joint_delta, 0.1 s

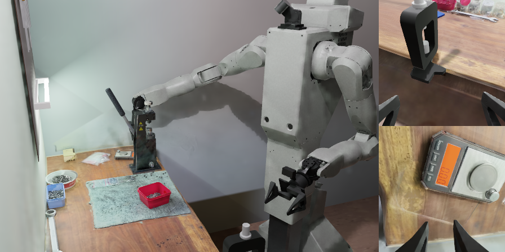R joints 31 -62 -22 72 20 6 64, 336 -795 90, 14 -2 -99, 92 -38 14, 28. L joints -31 3 2 -125 5 27 0, 445 238 176, 92 -1 -38, -1 -100 2, 89. Torso joints -227. Base. Head -58 50. Camera 1433 883 886, -63 -70 -34, -74 67 0

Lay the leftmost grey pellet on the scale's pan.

R560518456544522508480501 B500500500
